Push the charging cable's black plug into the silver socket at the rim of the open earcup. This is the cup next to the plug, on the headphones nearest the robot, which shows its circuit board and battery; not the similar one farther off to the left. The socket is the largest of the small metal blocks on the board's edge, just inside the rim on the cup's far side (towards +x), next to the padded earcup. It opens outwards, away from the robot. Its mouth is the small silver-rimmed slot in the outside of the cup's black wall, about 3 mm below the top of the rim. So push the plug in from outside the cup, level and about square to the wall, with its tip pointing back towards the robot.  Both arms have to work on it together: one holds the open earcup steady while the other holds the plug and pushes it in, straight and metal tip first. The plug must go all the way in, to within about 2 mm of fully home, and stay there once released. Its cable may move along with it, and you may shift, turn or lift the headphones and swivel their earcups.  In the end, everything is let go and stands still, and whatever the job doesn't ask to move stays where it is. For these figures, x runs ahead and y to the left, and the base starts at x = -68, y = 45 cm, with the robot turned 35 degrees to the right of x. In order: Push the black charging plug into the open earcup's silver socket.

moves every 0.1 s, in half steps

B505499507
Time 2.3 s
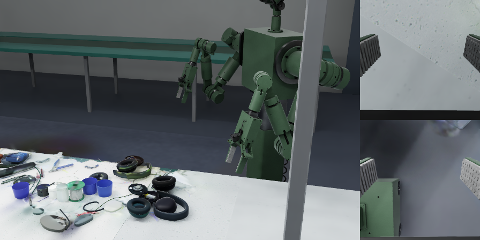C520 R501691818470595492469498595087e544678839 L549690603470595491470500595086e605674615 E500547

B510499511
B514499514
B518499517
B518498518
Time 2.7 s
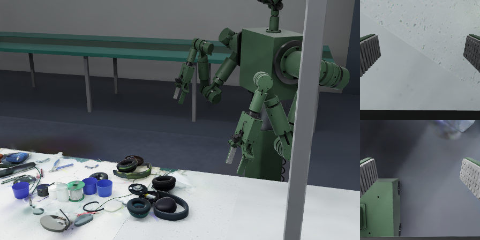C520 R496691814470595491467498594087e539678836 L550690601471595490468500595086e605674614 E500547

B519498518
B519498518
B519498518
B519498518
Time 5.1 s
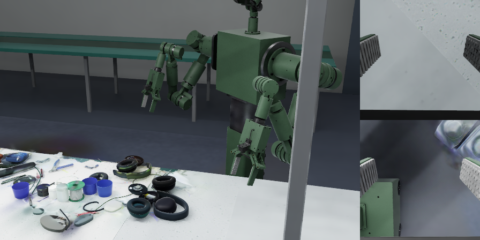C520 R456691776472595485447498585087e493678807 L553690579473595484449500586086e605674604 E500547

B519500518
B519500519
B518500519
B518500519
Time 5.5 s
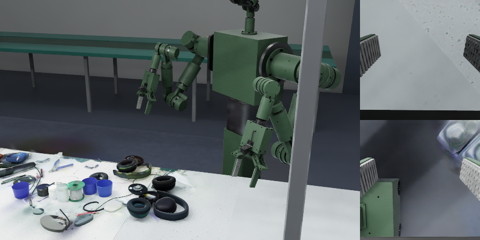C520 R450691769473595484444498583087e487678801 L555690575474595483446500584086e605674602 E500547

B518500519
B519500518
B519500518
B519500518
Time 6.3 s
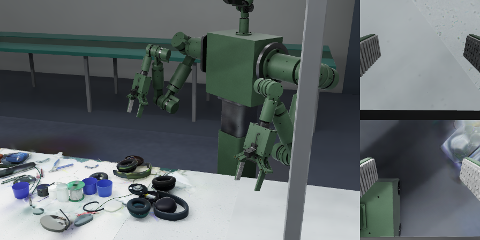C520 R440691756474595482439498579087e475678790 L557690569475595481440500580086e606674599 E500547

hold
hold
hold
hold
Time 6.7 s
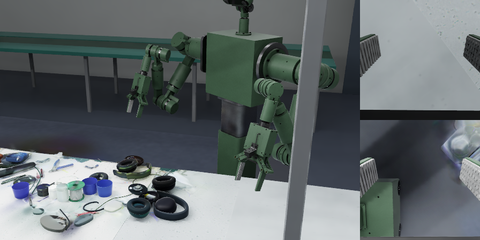C520 R440691756474595482439498579087e475678790 L557690569475595481440500580086e606674599 E500547

R499502494500502500475 L492502511500504500460
R497502488501504498475 L483502522499508502460
R497502480501506496481 L475502536498510503460
R497502475500508497500e481490505 L469502547498514503468
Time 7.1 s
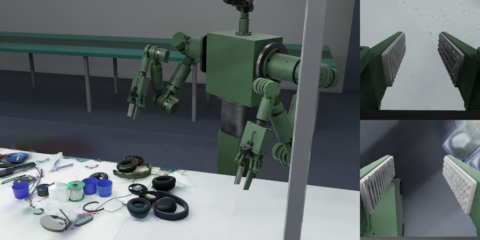C520 R440691752475595483442499582057e474677787 L553690575473594482446500584032e605675601 E500547

R496504469501510496506e479488504 L460504560496518502487
R493506467504510495500 L452504569496520502500
R493506457501512496500 L444504580498526503500
R492506454500514493500 L438506588496528505500
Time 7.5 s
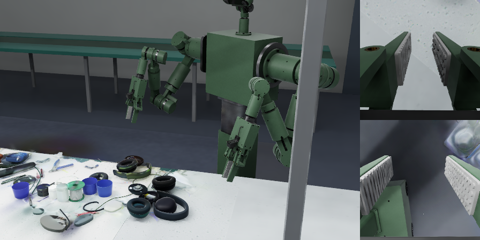C520 R438692744477597487450500586060e471675783 L541691591467593484461502592024e601676606 E500547

R493506452502514494500 L438506591494528505500
R492506451502516494500 L438506591495528504500
R493506452502516494500e487484470 L437506590496528505500
R493506452502514494500e488484473 L437506590495528506500
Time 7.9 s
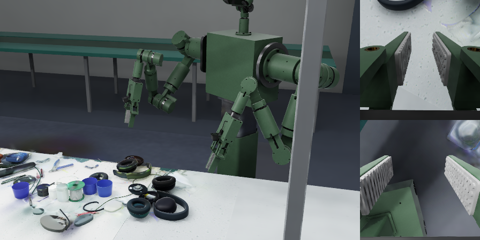C520 R436694733481598491461501592060e469672775 L527692611460591489482505598024e597677612 E500547

R491508453502514494500 L438508591495528504500e476500542
R492508451500514493500 L437508593495528504500e472500547
R493508452500514493500 L435508592495528504500
R493510452502516494500 L438508588495528504500
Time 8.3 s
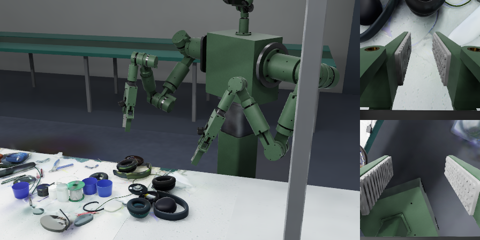C520 R435696722485599493471502596060e468668767 L513693631455589494504509600024e591676620 E500547

R493510452502514494500 L438508588496528505500
R492510454503514492500 L437508590494528505500e478494549
R492510454502516494500 L436508587494528505500e476494557
R493510452500514493500 L435512592496528505500
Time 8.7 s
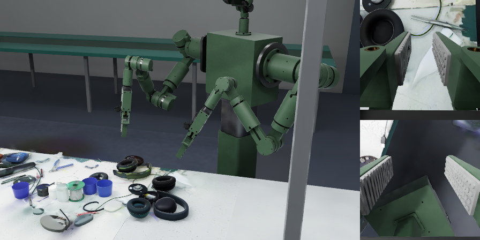C520 R433698712489599496483502598060e468664760 L498695651451587501525513596024e586674628 E500547

R493512452500514493500 L437512590495528504500
R492516454502516494500 L436512587495528504500
R494516455502514494500 L437514583495526504500e477484550
R494516458502514494500 L438516581495526504500e479484554
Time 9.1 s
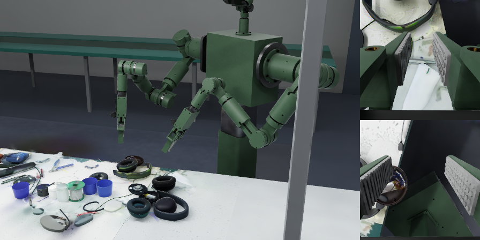C520 R431701703493600498493501600060e468660754 L485698668449586507543518589024e580670635 E500547

R495518464502514494500 L445516576496524505500
R495518466502512494500 L448516566496522505500
R496518472501510496500 L454516558496518502500
R497518478500508497500 L459516547496516502500e483480532
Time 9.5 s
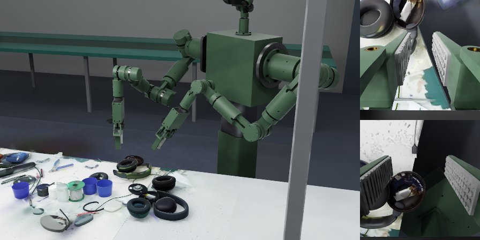C520 R430705695497600500502500600060e467655749 L473702683449585513556521580024e575665640 E500547

R498520486502508497500 L465518539498514503500e490488530
R499518492502506497500 L472520534499512502500
R499516494500504497500 L477520520497510500500
R500512497500504497500 L483518512499506502500
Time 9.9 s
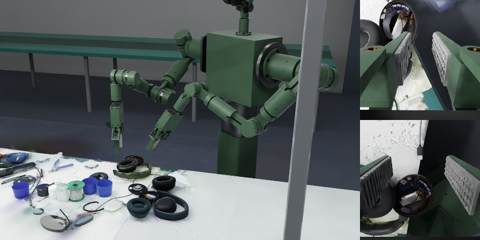C520 R430709692500600500507500600060e467654748 L467706690449584517563524573024e572662644 E500547

R500506500 L492510507
R500502500 L500502500e503502510
Le502500511
hold
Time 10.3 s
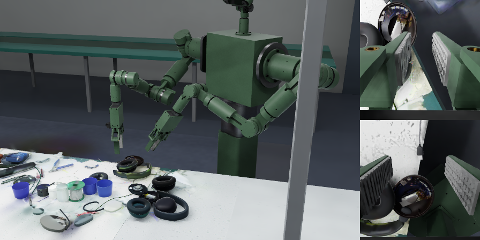C520 R430710692500600500508500600060e467654748 L466707691448584517564524573024e572662645 E500547

hold
hold
R497506500500500500495 L494504501
R493510502500498500495 L489508502
R490516503502496501495 L480514503498502499500
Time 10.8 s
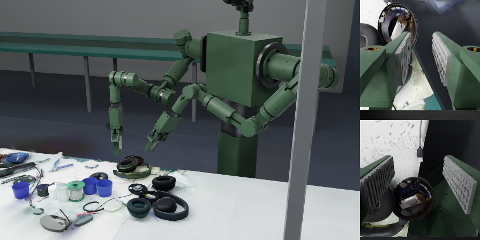C520 R429711692500600500507500600056e467654748 L464708691448584517564524573024e572662645 E500547

R489522502500494503489 L476518505
R490526503500494500489 L478518503
R496516502500496500489e499504504 L489510502e494494498
R497516500500496500489 L489510502
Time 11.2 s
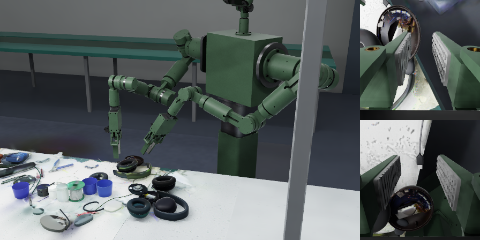C520 R427716693500600500503500600040e467655749 L460711692449584517565524572024e569659646 E500547

R497512500500498500489e502504501 L489510502e493492492
R499514502500498500489 L490512503
R500512500e500504503 L492510501e495494494
R500516503 L490512503500502500500
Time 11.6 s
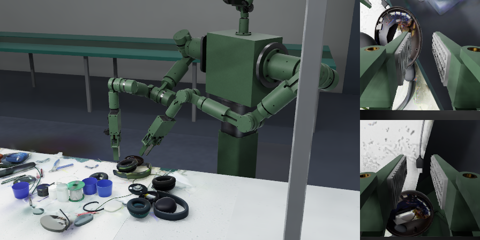C520 R427719693500600500502500600028e467656750 L457714693449584518565524572024e568657645 E500547

R499512502e502504501 L492510501e495494496
R499512502 L494512501
R500510500e502502501 L494510501e497496498
R500512500 L493510502
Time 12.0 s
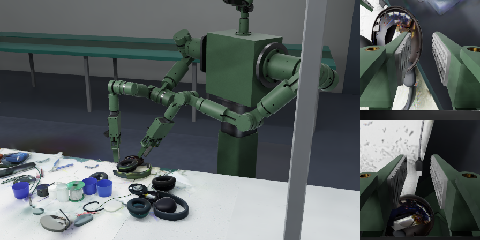C520 R427721693500600500502500600028e468657751 L456716693449584518566524571024e567656644 E500547

R500508500e502502501 L494508501e492492494
R502508501 L496508502
R500508500e502502501 L496506499e496496499
R500508500 L496506502
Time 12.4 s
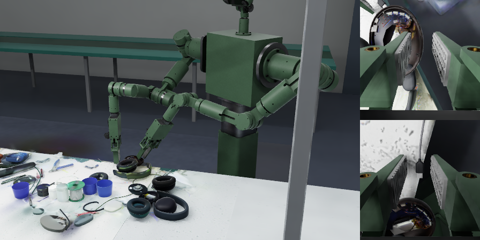C520 R427723693500600500502500600028e468658751 L455718693449584518566524571024e566655643 E500547

R500510500 L493508502
R500508500 L496508502
R500504500500498500495 L499504502500500500495
R499502502500498500495 L500500500500500500495
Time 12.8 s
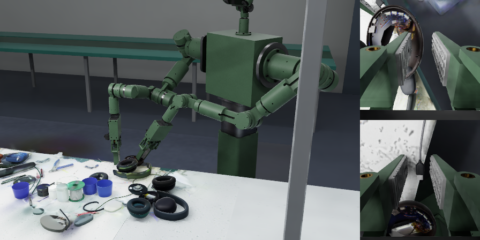C520 R427724693500600500502500600026e468658751 L454719694449584518566524571023e565654644 E500547

R499500502500500500489 L500500500500500500489
R500500500500500500489 L500500500500500500490
R500500500500500500490 L500500500500500500491
R500500500500500500493 L500500500500500500494
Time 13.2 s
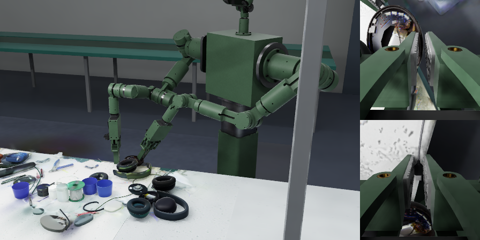C520 R427724693500600500502500600010e468658751 L454719694449584518566524571006e565654644 E500547

R500500500500500500494 L500500500500500500495
R500500500500500500495 L500500500500500500495
R500500500500500500495
R500500500500500500495
R500500500500500500505 L500500500500500500505
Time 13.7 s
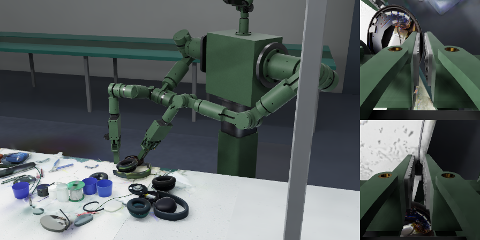C520 R427724693500600500502500600009e468658751 L454719694449584518566524571004e565654644 E500547

hold
hold
hold
R501494498502498501500 L500502500500502500500
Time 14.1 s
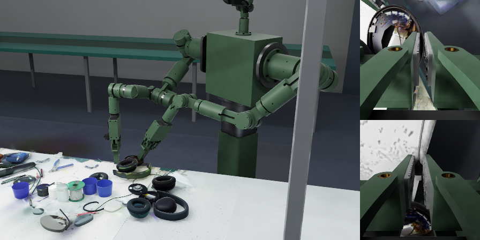C520 R427724693499600500502500600009e468658751 L454719694449584518566524571004e565654644 E500547

R501488498502496501500 L501500498500506500500
R502482491503484500500 L502500497500508500500
R502478484503472500500 L501500498500510500500
R503482477504468501500 L501500498500510500500
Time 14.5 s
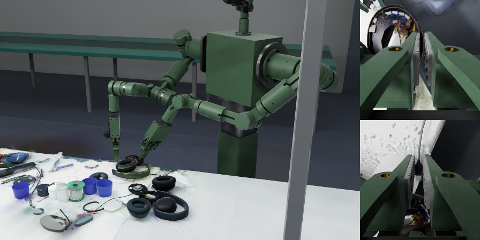C520 R427720691499600503486497599009e467654748 L455719694451584521570524567004e565654642 E500547

R505488474504468501500 L501500496500510500500e505506506
R506490472504468501500 L501500496501510498500e506506509
R508494473504468501500 L502500501503510500500
R513496477504472501500 L501500498502508501500
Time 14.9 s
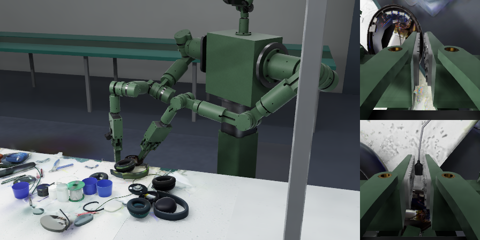C520 R429718685498600506463494593009e467648743 L455719693452584526575524562004e566655643 E500547

R516498479504474501500
R514498488503484500500
R511500498
R506500499
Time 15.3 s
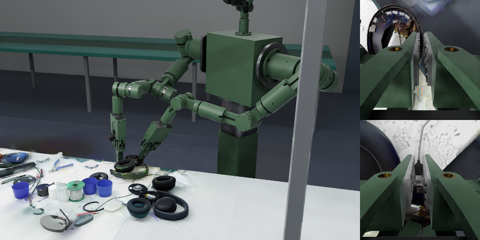C520 R432718683497600507454492588009e469646740 L455719693453584526575524561004e566655642 E500547

hold
hold
hold
hold
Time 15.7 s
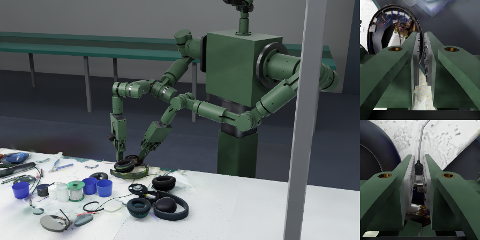C520 R432718683497600507454492588009e469646740 L455719693453584526576524561004e566655642 E500547

hold
hold
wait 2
R502502504500504500500
R504502508500506497500
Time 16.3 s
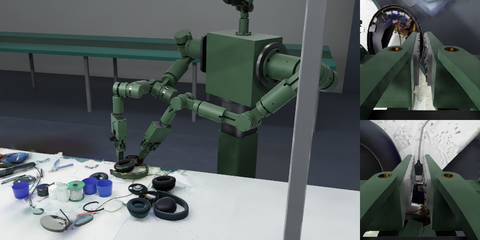C520 R432718683497600507455492589009e469647741 L455719693453584526576524561004e566655642 E500547

R505502506
R505502504
R506502502
R506500502
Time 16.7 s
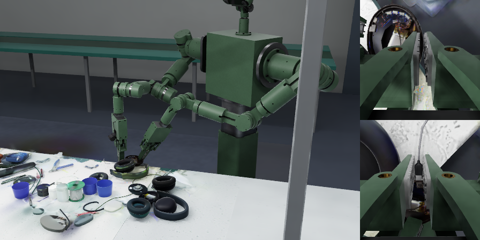C520 R433718684498600507456493590009e469648741 L455719693453584526576524561004e566655642 E500547

R506500502
R505502504
R506502505
R508500503
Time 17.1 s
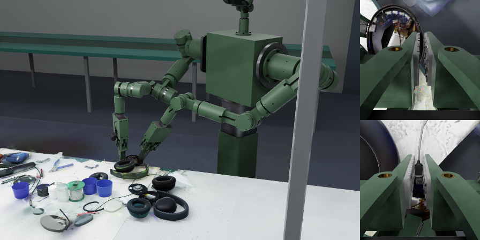C520 R434718685498600507456493590009e470649742 L455719693453584526576524561004e566655642 E500547

R504500501
hold
hold
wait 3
R502500501500500500514 L500500500500502500519
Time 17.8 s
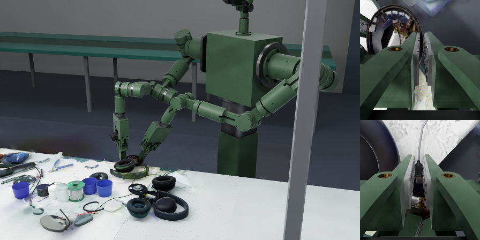C520 R435718685498600507456493590010e470650742 L455719693453584527576524561006e566655642 E500547

R502500501500500500513 L500500500500502500519
R500500500500500500510 L500500500500500500515
hold
hold
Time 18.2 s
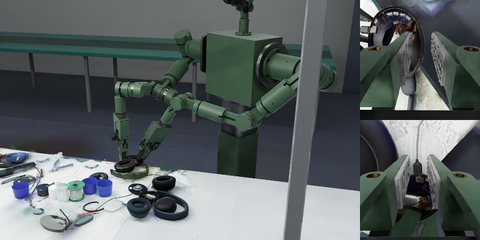C520 R435718685499600507456493590020e470650742 L455719693453584527576524561021e566655642 E500547

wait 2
R500490500 L505492496
R498478499 L510482493
R495462496 L517470491
R494450495 L524460488
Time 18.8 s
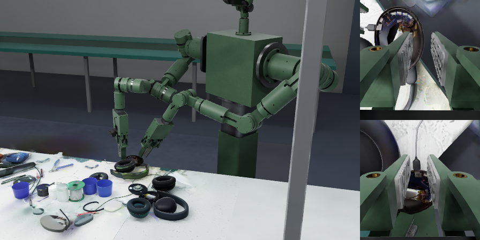C520 R434712685499600507456493590020e469647741 L458713691453584527576524560021e567657640 E500547

R492448494499500502527 L524454488500500500525
R489448494499500502527 L524456485500500500525
R491458496500500500520 L517466491500500500518
R492470497 L512476494e506506505
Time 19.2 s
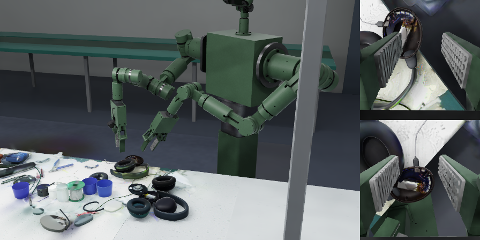C520 R433703684498600507456493590046e466642739 L463706689453584526576523560044e568658638 E500547

R497484498 L505486496e505506506
R498496499
hold
hold
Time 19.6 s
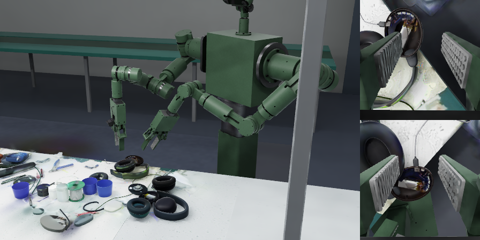C520 R432701684498600507456493590046e466641739 L463704688453584526576523560045e568659639 E500547

hold
hold
hold
hold
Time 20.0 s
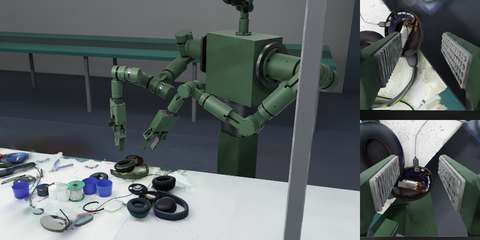C520 R432701684498600507456493590046e466641739 L463704688453584526576523560045e568659639 E500547

hold
hold
hold
hold
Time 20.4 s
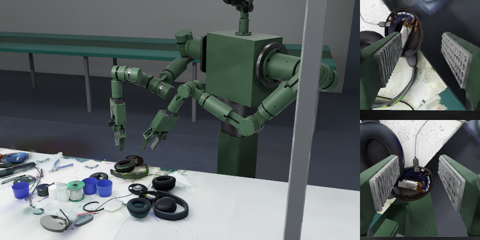C520 R432701684498600507456493590046e466641739 L463704688453584526576523560045e568659639 E500547

hold
hold
hold
hold
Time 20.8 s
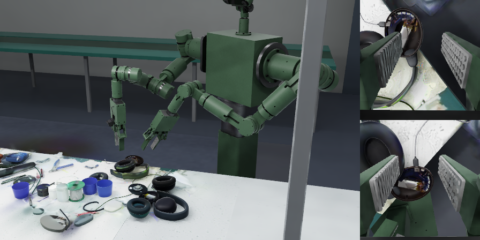C520 R432701684498600507456493590046e466641739 L463704688453584526576523560045e568659639 E500547

done
